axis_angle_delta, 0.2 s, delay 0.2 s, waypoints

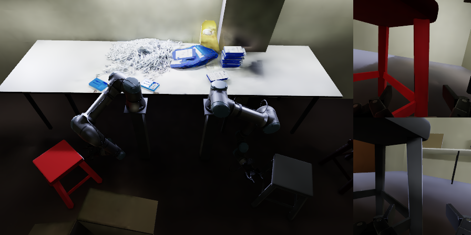R -377 -692 263, -91 -42 0, -42 90 15, 88. L -139 833 263, -11 99 0, 98 11 16, 87. Camera -1137 -13 1956, 65 0 -76, 1 -100 1

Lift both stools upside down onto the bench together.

right position: -3.0 -2.0 0.0
left position: 0.0 3.0 0.0; rotation: -0.80 0.19 0.56 0.1
